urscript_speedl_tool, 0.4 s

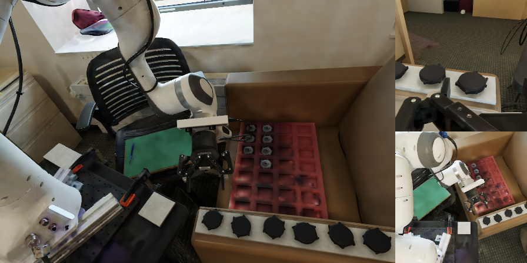R -81 541 311, -4 27 -96, -100 -2 3, 88. Camera 545, -13 71 70, 98 19 0

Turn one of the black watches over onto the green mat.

speedl(in_tool([-0.014, 0.000, 0.022, 0.01, 0.07, 0.00]), a=5)
rq_move(0)
